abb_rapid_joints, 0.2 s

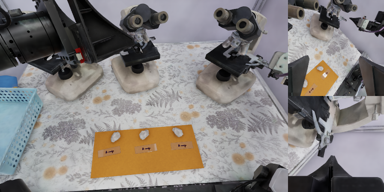R joints -41 66 45 -15 -51 -100, 327 -436 222, 89 27 -36, 43 -23 87, 0. L joints -42 57 66 -15 13 -30, 217 42 398, 59 -80 -10, -67 -56 49, 87. Camera -47 -2 571, 61 -2 -79, -5 -100 -1
T_ROB_R: MoveAbsJ [-40.5,66.2,44.5,-14.9,-51.4,-99.5], vmax, fine, tool0;
T_ROB_R: g_MoveTo 0.0;
T_ROB_L: MoveAbsJ [-42.1,56.5,66.3,-15.4,12.9,-29.8], vmax, fine, tool0;
T_ROB_L: g_MoveTo 87.4;

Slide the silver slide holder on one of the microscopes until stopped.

T_ROB_R: MoveAbsJ [-41.6,67.5,43.1,-11.0,-53.1,-102.9], vmax, fine, tool0;
